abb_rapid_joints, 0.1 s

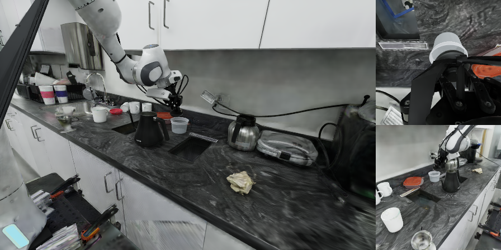R joints -2 10 1 -127 2 170 -5, 678 -19 163, 54 0 -84, -1 100 -1, 37. Camera 12 -497 362, 81 47 -34, 52 -85 7
MoveAbsJ [-2.5,10.2,1.0,-126.7,2.0,169.8,-5.2], vmax, fine, tool0;
g_MoveTo 37.1;

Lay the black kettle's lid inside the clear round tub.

MoveAbsJ [-3.6,14.0,2.4,-122.6,3.9,170.2,-7.4], vmax, fine, tool0;
g_MoveTo 25.3;
